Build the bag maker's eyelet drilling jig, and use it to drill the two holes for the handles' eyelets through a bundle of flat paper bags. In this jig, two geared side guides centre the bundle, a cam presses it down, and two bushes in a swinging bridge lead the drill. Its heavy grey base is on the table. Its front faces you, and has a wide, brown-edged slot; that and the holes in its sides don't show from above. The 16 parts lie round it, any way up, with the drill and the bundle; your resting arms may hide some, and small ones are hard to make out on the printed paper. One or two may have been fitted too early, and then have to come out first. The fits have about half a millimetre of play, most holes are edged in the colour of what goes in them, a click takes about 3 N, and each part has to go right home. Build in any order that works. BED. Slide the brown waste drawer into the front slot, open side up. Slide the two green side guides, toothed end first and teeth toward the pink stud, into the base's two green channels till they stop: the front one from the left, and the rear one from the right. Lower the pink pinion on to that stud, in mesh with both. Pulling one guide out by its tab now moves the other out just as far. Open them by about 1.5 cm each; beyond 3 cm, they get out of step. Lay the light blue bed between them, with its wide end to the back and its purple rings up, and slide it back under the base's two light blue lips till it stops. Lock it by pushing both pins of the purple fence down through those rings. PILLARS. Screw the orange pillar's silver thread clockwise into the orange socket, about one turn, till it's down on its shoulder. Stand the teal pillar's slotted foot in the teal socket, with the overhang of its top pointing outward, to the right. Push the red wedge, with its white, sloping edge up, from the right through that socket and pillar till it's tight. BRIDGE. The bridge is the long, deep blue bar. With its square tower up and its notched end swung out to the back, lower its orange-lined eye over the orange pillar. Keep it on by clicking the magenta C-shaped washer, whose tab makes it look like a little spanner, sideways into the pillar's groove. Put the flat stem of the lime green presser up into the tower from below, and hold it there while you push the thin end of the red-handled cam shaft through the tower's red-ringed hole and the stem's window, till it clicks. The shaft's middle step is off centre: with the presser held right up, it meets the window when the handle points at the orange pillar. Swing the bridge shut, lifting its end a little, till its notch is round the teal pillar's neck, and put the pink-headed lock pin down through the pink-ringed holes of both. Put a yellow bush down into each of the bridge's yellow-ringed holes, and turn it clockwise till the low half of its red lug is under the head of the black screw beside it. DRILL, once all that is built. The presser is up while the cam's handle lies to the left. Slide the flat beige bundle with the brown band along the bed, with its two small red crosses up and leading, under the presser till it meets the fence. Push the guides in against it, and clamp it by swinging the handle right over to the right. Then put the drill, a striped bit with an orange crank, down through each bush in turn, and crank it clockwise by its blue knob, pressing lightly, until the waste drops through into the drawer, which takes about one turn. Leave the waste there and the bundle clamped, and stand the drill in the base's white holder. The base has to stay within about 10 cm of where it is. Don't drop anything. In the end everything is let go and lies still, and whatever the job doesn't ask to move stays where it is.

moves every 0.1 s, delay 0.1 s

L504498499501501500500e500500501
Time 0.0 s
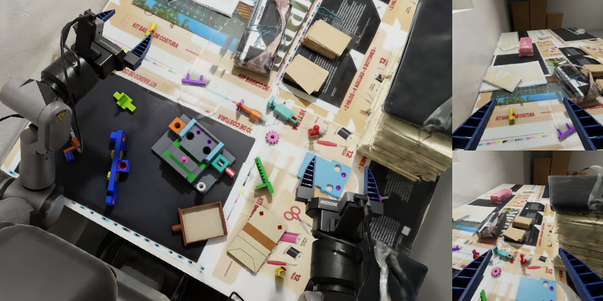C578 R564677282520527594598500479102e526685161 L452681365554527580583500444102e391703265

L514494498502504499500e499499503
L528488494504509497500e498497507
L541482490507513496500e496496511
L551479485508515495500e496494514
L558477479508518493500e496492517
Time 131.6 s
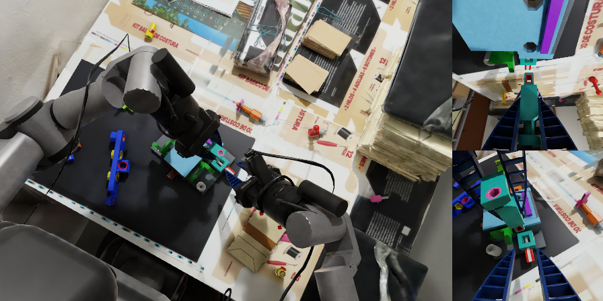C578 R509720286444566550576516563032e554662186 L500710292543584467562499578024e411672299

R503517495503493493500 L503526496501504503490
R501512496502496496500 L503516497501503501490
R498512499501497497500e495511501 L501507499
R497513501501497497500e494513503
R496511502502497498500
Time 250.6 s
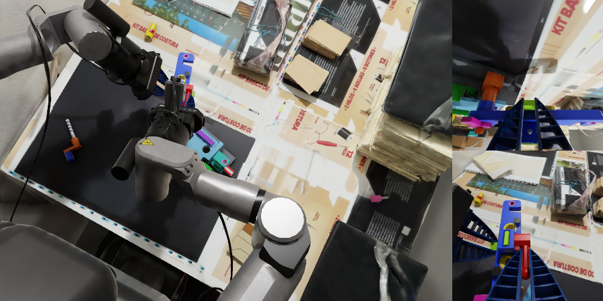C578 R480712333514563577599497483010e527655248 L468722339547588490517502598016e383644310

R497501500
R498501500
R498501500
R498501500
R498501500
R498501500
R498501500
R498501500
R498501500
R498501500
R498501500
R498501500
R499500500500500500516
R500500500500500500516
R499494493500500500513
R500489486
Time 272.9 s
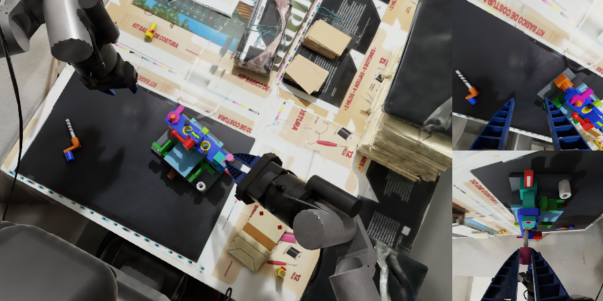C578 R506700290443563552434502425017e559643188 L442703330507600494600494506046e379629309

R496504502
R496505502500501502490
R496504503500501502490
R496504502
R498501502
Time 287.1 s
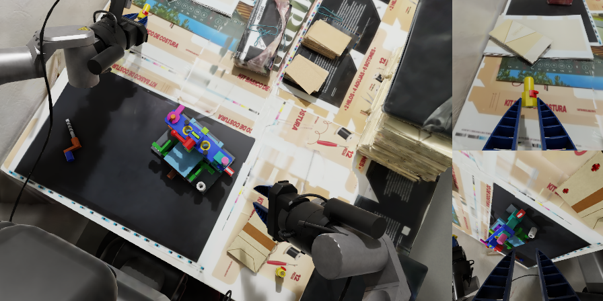C578 R520700267456582538497540409031e558627177 L447717392529562573593499464022e378644309

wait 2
L501500499500499499490e501500500
L505500496498498497490e501501500
L512500491495495493490e502503500
L519499485492492488490e503505500
L523500479490490485490e503506500
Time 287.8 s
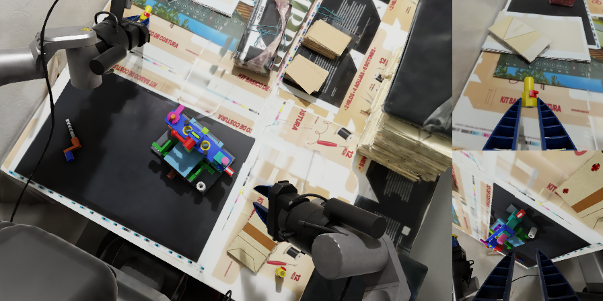C578 R520700267456582538497540409031e558627177 L450717390529563572595491469022e379644309

L526499475488488482490e504506500
L530498470485486480490e504508500
L532496466483485479490e505509500
L533494462481483478490e505510499
L533492459479482478490e505511499
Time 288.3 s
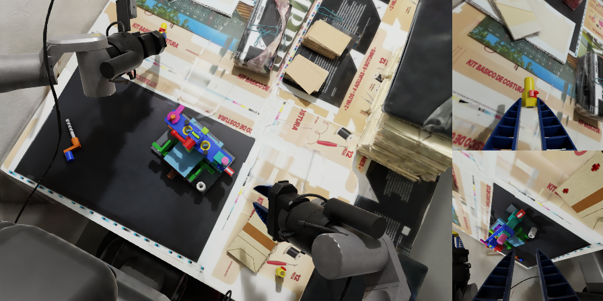C578 R520700267456582538497540409031e558627177 L463716375534570562590456501022e380648309

L533489456477482478490e505511499
L531486454475482478490e504512498
L528483452475481479490e503512498
L525480451474481481490e503512497
L521478451474483482490e503513497
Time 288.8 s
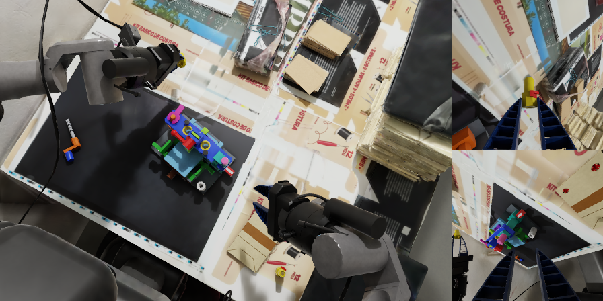C578 R520700267456582538497540409031e558627177 L477710352544579543559439552022e383654308

L517475453474483484490e502513497
L512474454474484486490e502512497
L510473457476485488490e502512497
L505474461477486490490e502512496
L502474464478488491490e501512496
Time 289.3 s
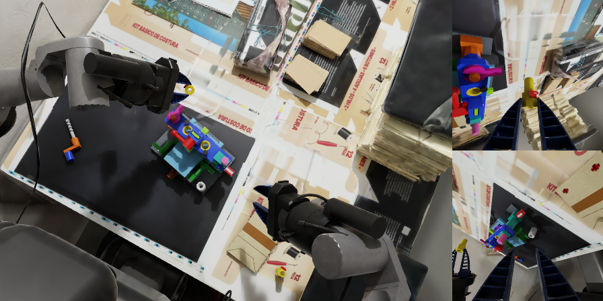C578 R520700267456582538497540409031e558627177 L483698329554582520524462589022e384659307

L499475468480489492490e500510496
L497478472482490494490e500509496
L495481476485491495490e500509497
L495484481488492496490e500508497
L495488485490494497490e500506497
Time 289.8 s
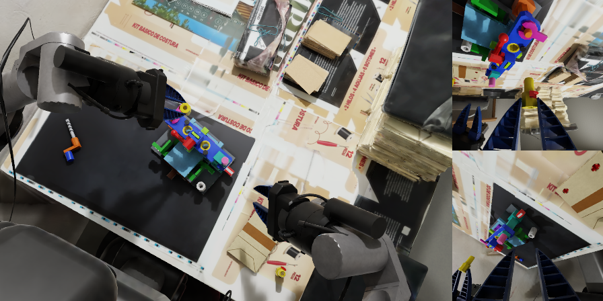C578 R520700267456582538497540409031e558627177 L482687314560580505503491600022e384664305

L496491489493496498490e500504498
L498494494496498499490e501502499
L500497497e501501500
hold
hold
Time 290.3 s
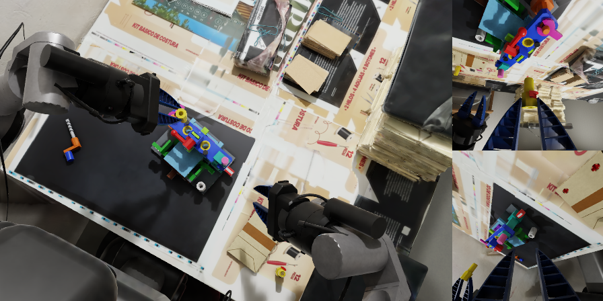C578 R520700267456582538497540409031e558627177 L480684310562579501499500600022e383666304

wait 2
L500515500
L500529500
L499535498
L499522498
L500517499
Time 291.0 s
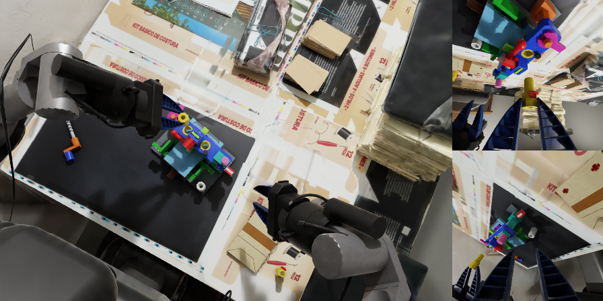C578 R520700267456582538497540409031e558627177 L480693310562578501498500600022e381671302

L501517500
L500518499
L499515499
L499512499
L500510499
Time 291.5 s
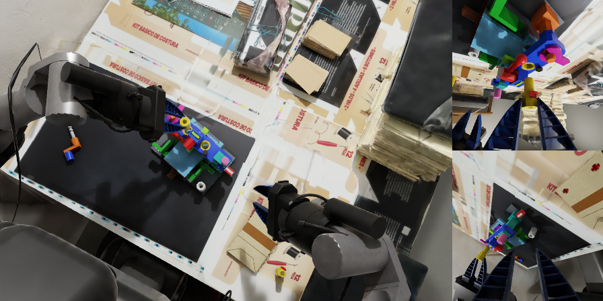C578 R520700267456582538497540409031e558627177 L480700310562578501498500600022e380674299

L500509500
L500509500
L500509500
L500507499
L500504499
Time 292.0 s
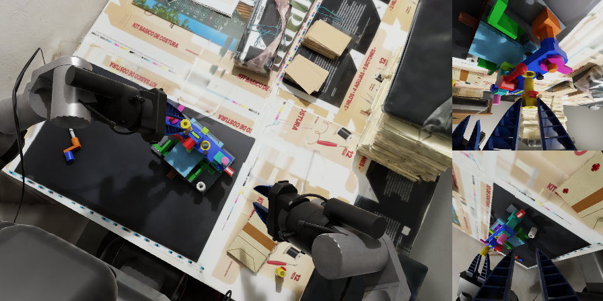C578 R520700267456582538497540409031e558627177 L480704310562578501498500600022e379676298

L500502500
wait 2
L500502499
L500504499500498500490
L500505500
L501505499
L501505500
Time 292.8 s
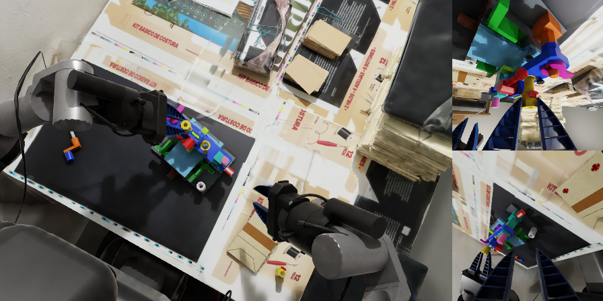C578 R520700267456582538497540409031e558627177 L480706310562578502497500600022e378677297

L500505499
L500503500
hold
hold
hold
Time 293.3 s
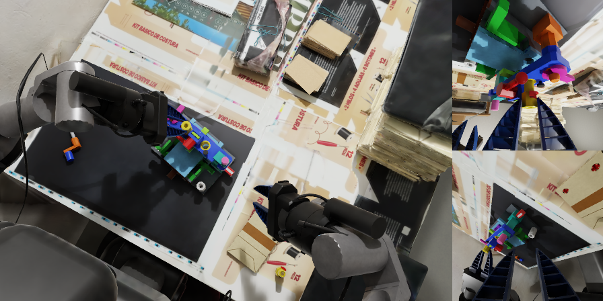C578 R520700267456582538497540409031e558627177 L480707310562579502497500600022e378678296

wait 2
L500504500
L500508500
L500507500
L500506500
L500507500
L500508500
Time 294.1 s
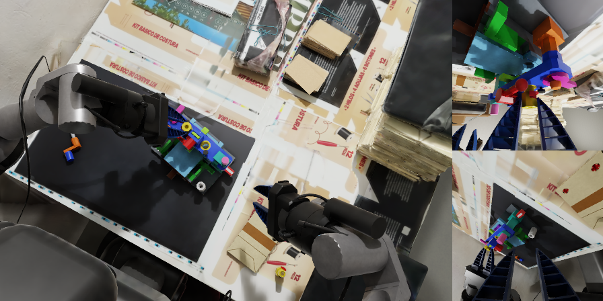C578 R520700267456582538497540409031e558627177 L481710310562578502497500600022e378679295

L500505500
L500503500
L500503500
L500503500
hold
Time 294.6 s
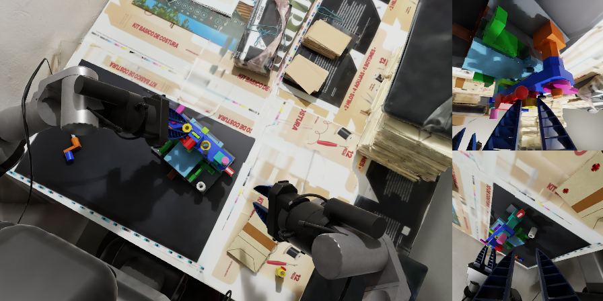C578 R520700267456582538497540409031e558627177 L481712310562578502497500600022e378680295

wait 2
L500501500500508501490
L500501500500516501490
L499501500499518501490
L499501500499518501490
L500501500499519501490
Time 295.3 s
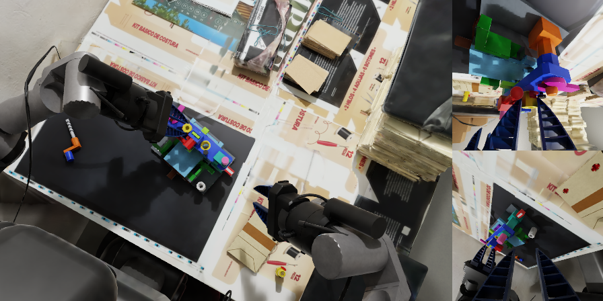C578 R520700267456582538497540409031e558627177 L481712310561579489519499598023e380677297

L500501500500519501490
L500501500500518500490
L500501500500518500490
L500501500499519501490
L500501500499519501490
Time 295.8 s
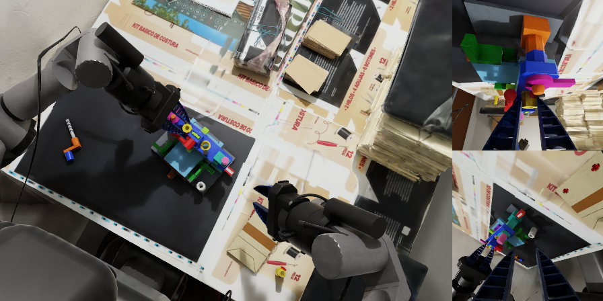C578 R520700267456582538497540409031e558627177 L480712310553579469552499586023e388672302

L500501500500518501490
L500501500500518501490
L500501500500511501490
hold
hold
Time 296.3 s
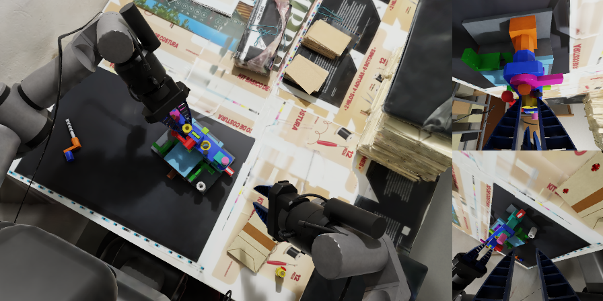C578 R520700267456582538497540409031e558628177 L480712310543579456573499569023e399667304

hold
R490505510497501497500 L500501500500500500516
R481509520494502494500 L500501500500500500516
R476504521496499495500 L500501500500500500512
R490507499494499492500 L495493504
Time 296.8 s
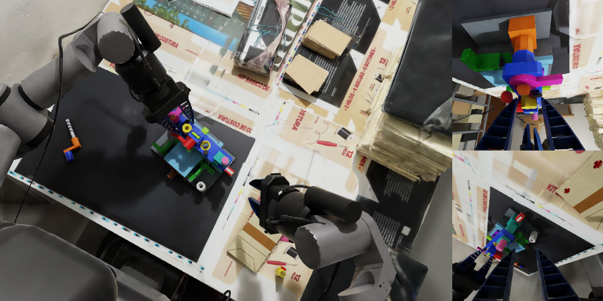C578 R517703271462586534496535406031e559633183 L481713310543579456573499569036e399666305

R503515478489501489500 L492486507e493486507
R503511481492500492500 L494488508e493486507
R506508481494500494500 L490491512501497504500
R511510474493502492500 L485489515500494507500
R514513468491502491500 L484485519501493507500
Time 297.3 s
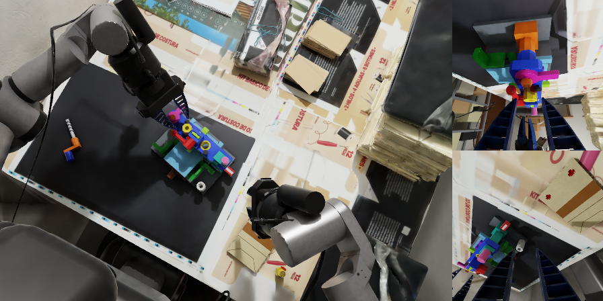C578 R518708264475594522498522403031e560634187 L477708314541580457571502571037e397661307

R513513467492501492500 L485488517501493507500
R515512466492502492500 L485492517501492508500e493480506
R515512465492502492500 L485494517501491509500e493479506
R516510466493501493500 L485495517502491509500
R516509466494501494500 L486495515502491509500
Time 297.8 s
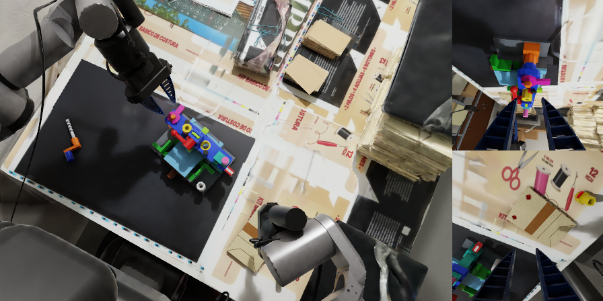C578 R525714248489599509498509400031e559628182 L470704322535586463559510580037e395653309

R517508466495501495500 L486495515502491509500
R518507466496501496500 L486495515502491508500
R520506466496501496500 L486495515502491507500e495483503
R520506465496501496500 L486496515502491508500e495482503
R518513468497501497500 L484496517503489509500
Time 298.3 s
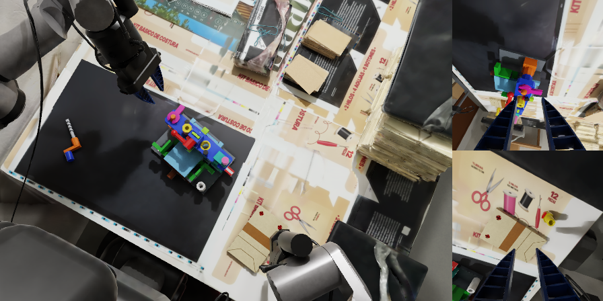C578 R534717232497600503497503400031e555616175 L463702329527592471543516589037e394647310

R517519470497501498500 L484495517503489509500
R511518475497501499500 L486495515503491507500
R506510486 L486495516503489507500
R502503495 L481495520504486509500
L487496514503492506500e498484501
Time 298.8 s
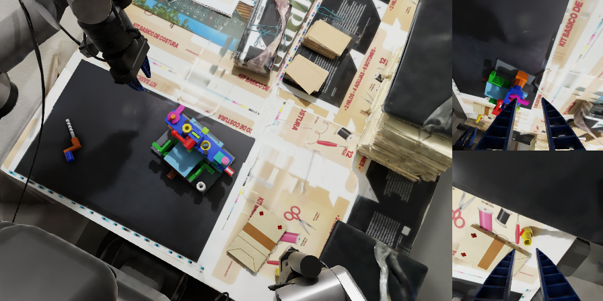C578 R539723222500600500496500400031e553610172 L456701337518596480522516596037e394642311

L490496511503493505500e498484500
L487496514504491506500
L487495514504491506500
L492496508502494503500
L494497507501495502500
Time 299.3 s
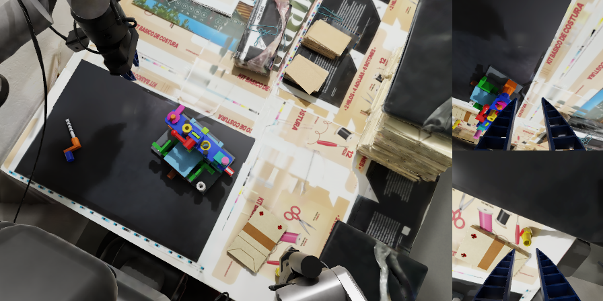C578 R539723222500600500496500400031e552610172 L450699343511599487507512599037e393636311

L493498507502495503500
L493498507502495503500e499489500
L494497505502496502500e499488500
L493497507502496503500
L494497506501496502500
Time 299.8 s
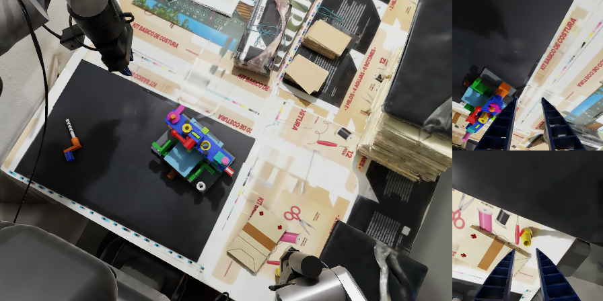C578 R539723222500600499496499400031e552610172 L447699346507599491498509600037e393633311

L495498506501496502500
L497498503501498501500
L499499501
hold
hold
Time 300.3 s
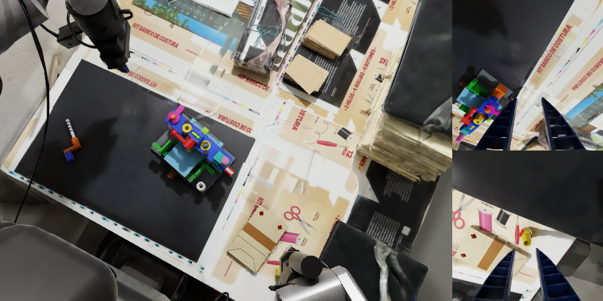C578 R539723222500600499496499400031e553610172 L446698348505600493495508600037e393633311

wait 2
R500510499
R501518498501499500500
R499520498
R499513498
R498510500
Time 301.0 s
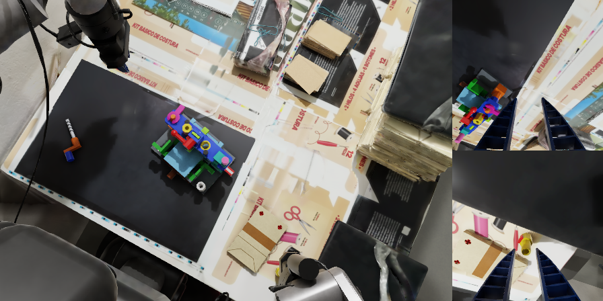C578 R540729221500600500497500400031e554614172 L446698348506600493494508600037e393633311

R499510500
R499510500
R499508499
R499507499
R499506500
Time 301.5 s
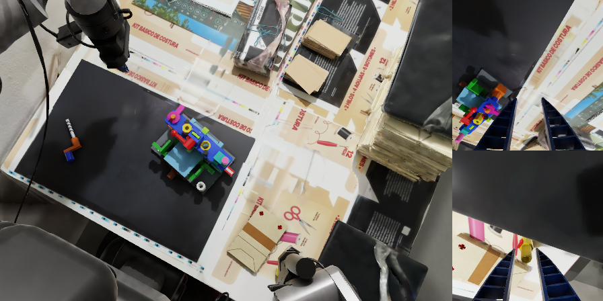C578 R540733221500600501497501400031e555618173 L446698348506600493494508600037e393633311

R499506500
R499506500
R499504499500500501476
R499502500500500501476
R500501500500500500487
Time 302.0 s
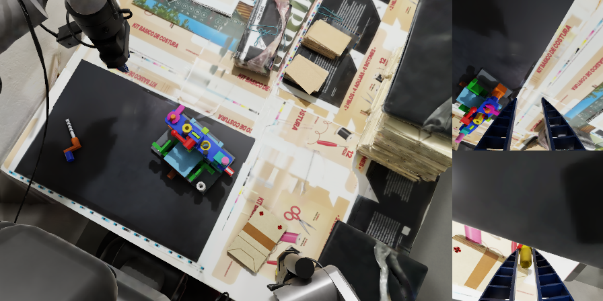C578 R540736221499600501497501400019e556621173 L446698348506600493494508600037e393633311

R501500500500500500491
R501500500500500500491
R500500500500500500491
hold
hold
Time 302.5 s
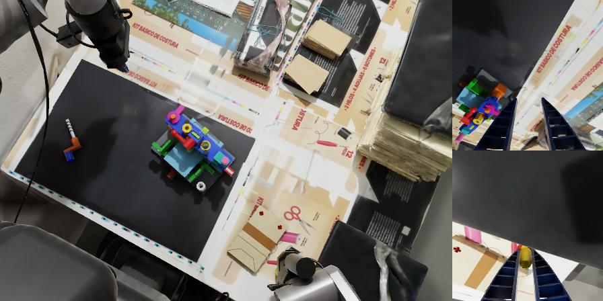C578 R540736221499600501497501400017e556620173 L446698348506600493494508600037e393633311

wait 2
R500491500 L507491496496499494500
R500482500 L514483493492497488500
R498473511503497503490 L514481493491497487500
R494469520505495506490 L513484493491498488500
R497473521506496505490 L510488495493498490500
R495477525508494506490 L511488494493498490500
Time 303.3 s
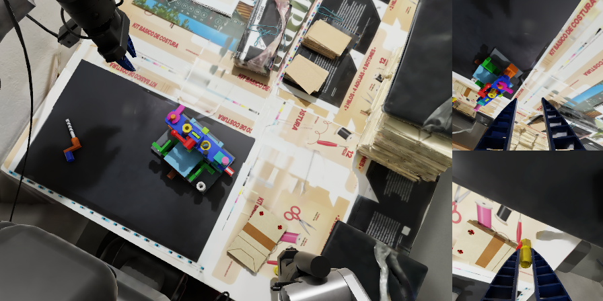C578 R537726224492600503501503400017e553612172 L452690345525595480494522597037e392632311

R491478528509493509490 L513485493492498489500
R494483525507495507490 L510488495494498491500
R495484526508495507490 L511488494493499491500
R489481530510493510490 L513485493491499489500e502498500
R493485525508495507490 L511488495493498491500e501497500
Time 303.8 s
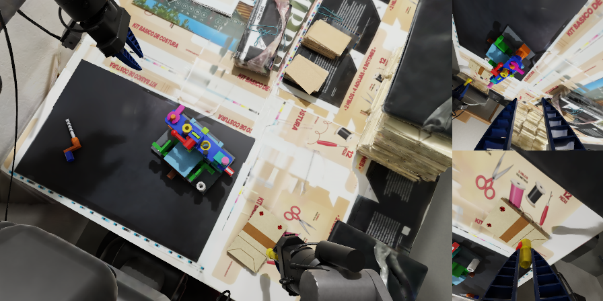C578 R532717235476596514510517402017e552610172 L458683341542585469496535593037e392633311

R492485525508495507490 L510489496494498492500
R488482528510493509490 L512485494492498489500
R493485524509495507490 L510489494493499491500
R492485524509495507490 L510489494493499491500
R488482528511493509490 L514485492491499489500
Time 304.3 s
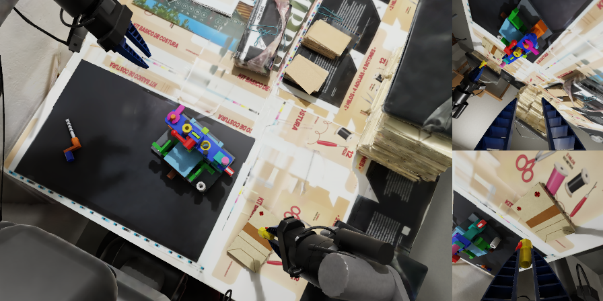C578 R528710246462589524516532407017e554613173 L464676339557572461501547588037e392634311

R491485524509495507490 L511489494493499492500
R491485524509496507490 L511489494493499491500
R488481528511494509490 L514485492491499489500
R491484524509496506490 L511489494493499492500
R491484524510496506490 L511489494493500491500
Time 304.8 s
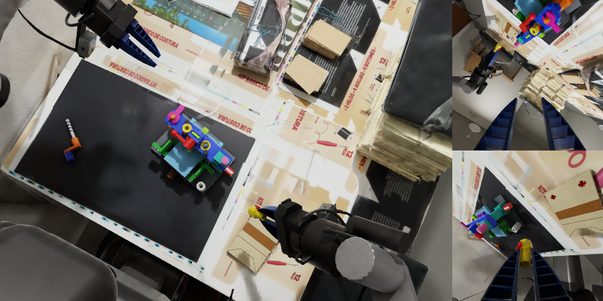C578 R523703258447578533519549415017e556620176 L470669336569555454508558581037e393637311

R487480529513494508490 L514485493491499488500
R491484523510496507490 L511490494492499491500
R491483523510496507490 L511489493492500492500
R488481528513495508490 L515485491491500489500
R490484524510497506490 L512489492493500492500e498506500
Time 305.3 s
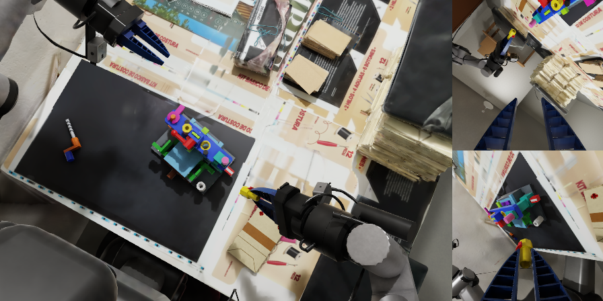C578 R518695269436564541519566427017e558628179 L476661333578535448518566573037e394642311

R490483523510497506490 L517494489494499494500
R488479528513496508490 L525496485494499493500
R490483523511497507490 L519498486495501494500
R490483523511497507490 L508501493498501498500
R488479528514496508490 L502500498
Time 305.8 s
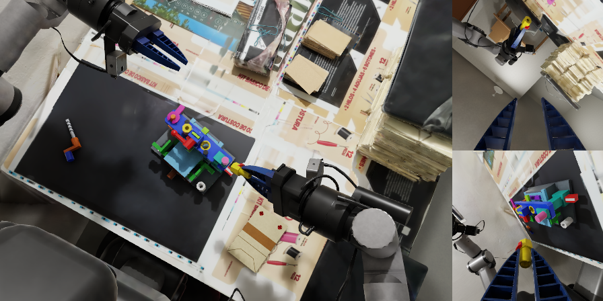C578 R513688281427548548514580441017e559639185 L484658328582521446526571566037e393646311

R490482523511497506490
R490481523511498506490
R489478527514498507490
R490482522511498506490
R490482522511499506490e493524517
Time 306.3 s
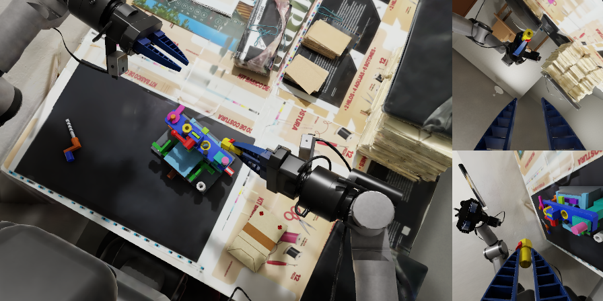C578 R508681292420529552507591459017e558651192 L485658327582521446526570566037e393646311

R488478527515498508490e490529522
R490482522512499507490
R491482523511500506490
R490477527514499507490
R490481522511499507490
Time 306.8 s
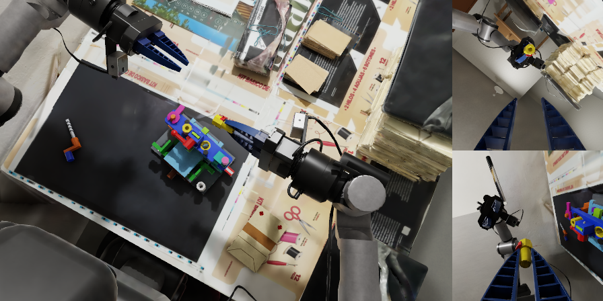C578 R503673303417510555498598478017e554661201 L485658327582521446526571566037e393646311

R491482521511500506490
R491481522512500506490
R491481521511500507490
R495487513507500504490
R496489511506501503490
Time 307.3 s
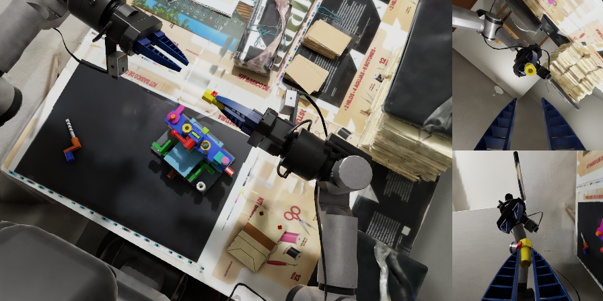C578 R499667313416492554488599496017e548668212 L485658327582521446526571566037e393646311

R496488511507501503490
R495488511506500503490
R497489509505500503490
R497490508505500503490e491506509
R497492507504500502490
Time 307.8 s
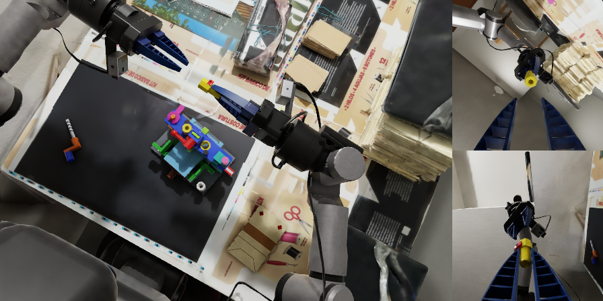C578 R497664318417484554484599504017e544671217 L485658327582521446526571566037e393646311

R498491507504501502490
R498490506504501502490
R498492506504500502490
R499493504
R500494502
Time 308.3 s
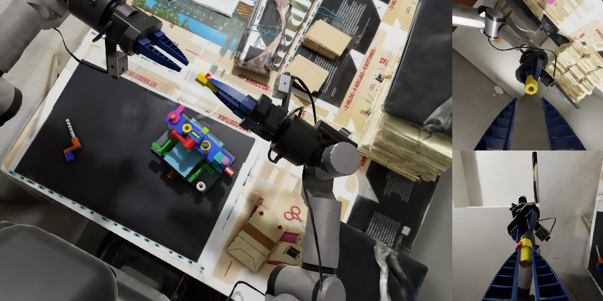C578 R496662320418479553481598509017e541672220 L485658327582521446526571566037e393646311

R500495501
R500495501
R500495500
R500495500
R500497500
R500498500
